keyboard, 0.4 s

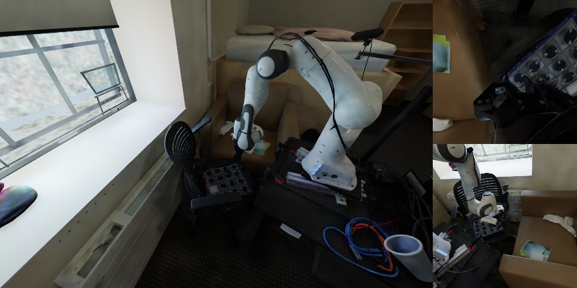R 161 810 775, 4 100 -2, -49 0 -87, 46. Camera 618, 0 65 76, 100 0 0

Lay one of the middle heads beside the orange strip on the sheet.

> a18 s11 k4 e17 l2 z22
